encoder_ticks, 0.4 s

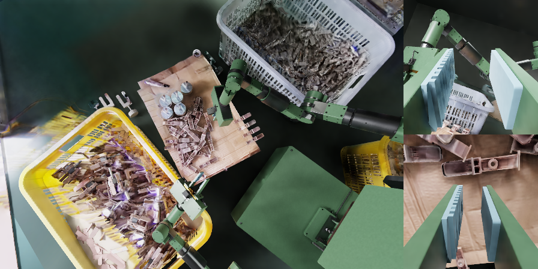R joints 148 -99 -100 -52 17 106 -31, 580 -101 402, 1 22 -98, 76 -64 -14, 16. L joints -101 -84 98 -78 -124 84 72, 467 150 534, 1 -90 44, -92 16 35, 28. Camera 512 103 1309, 8 -11 -99, -80 -60 0
3734,923,907,1461,2243,3252,1694,16,895,1095,3159,1165,632,3007,2866,28

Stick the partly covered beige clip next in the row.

3748,916,893,1558,2264,3172,1608,14,895,1095,3159,1165,632,3007,2866,28
